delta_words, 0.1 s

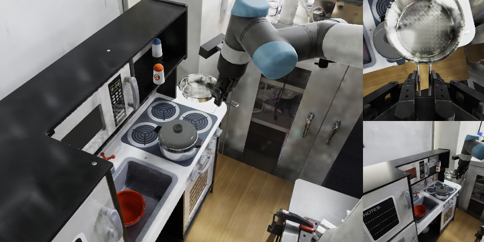R 114 573 688, -12 99 11, 66 0 75, 21. Camera 772, 0 70 72, 100 0 0

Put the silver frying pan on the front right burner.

R right 15 down 102 away 53 ccw 4 close 21
